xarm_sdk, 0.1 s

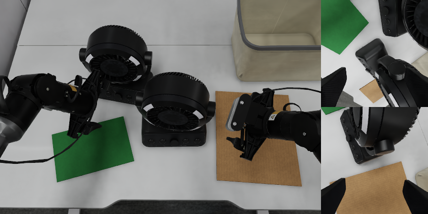R 282 -173 221, 41 35 -84, 89 -36 28, 85. L 319 165 222, 29 -36 -89, 83 -37 42, 86. Camera 0 3 854, 45 2 -89, 2 -100 -2
right.set_servo_cartesian([281.9, -173.4, 221.5, 161.6, -27.3, 76.7])
right.set_gripper_position(729)
left.set_servo_cartesian([318.6, 165.0, 222.1, 154.6, 11.2, 60.7])
left.set_gripper_position(732)

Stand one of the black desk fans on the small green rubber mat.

right.set_servo_cartesian([301.1, -162.2, 218.6, 160.7, -25.5, 81.9])
right.set_gripper_position(721)
left.set_servo_cartesian([337.5, 142.5, 217.0, 156.4, 17.6, 65.0])
left.set_gripper_position(719)
